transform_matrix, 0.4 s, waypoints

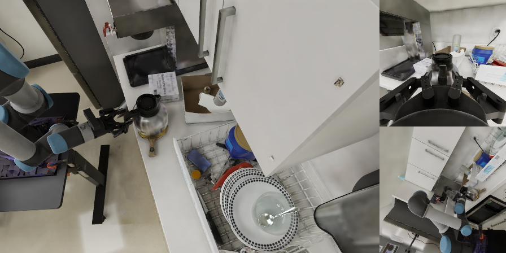R 497 17 169, 81 51 -28, 53 -85 0, 55. Camera 730 -513 1076, 4 45 -89, 100 -7 0
matrix: 0.238 0.530 0.814 0.497 0.143 -0.848 0.510 0.017 0.961 -0.005 -0.277 0.169; gripper: 0.055

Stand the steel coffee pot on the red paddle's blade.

matrix: 0.234 0.527 0.817 0.480 0.144 -0.850 0.507 0.005 0.962 -0.001 -0.275 0.184
